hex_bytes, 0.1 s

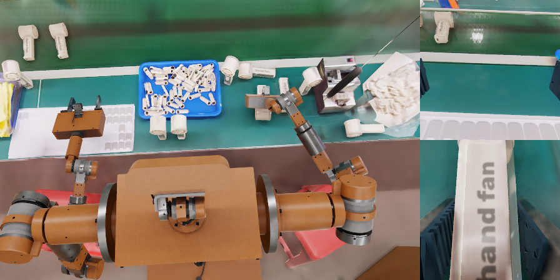R 216 1229 557, 0 87 50, 100 1 -3, 35. L -459 1108 493, -6 35 94, 100 -3 7, 88. Camera 1253, 0 96 29, 100 0 0

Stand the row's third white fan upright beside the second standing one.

800800800800800800B23800800800800800800000
